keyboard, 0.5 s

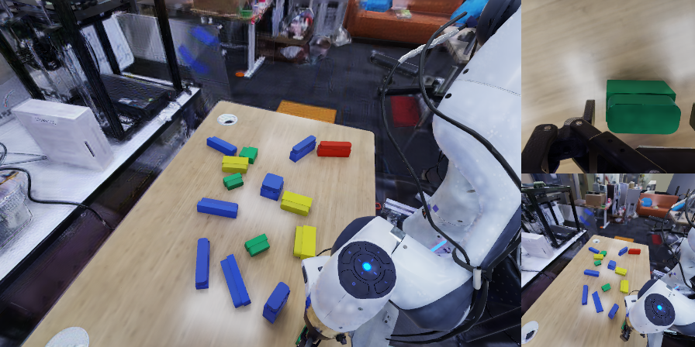R 141 641 137, -1 100 0, -60 0 -80, 87. Camera 686, 3 72 69, 100 -5 0

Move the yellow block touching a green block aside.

> a22 r70 w27 q2 x10
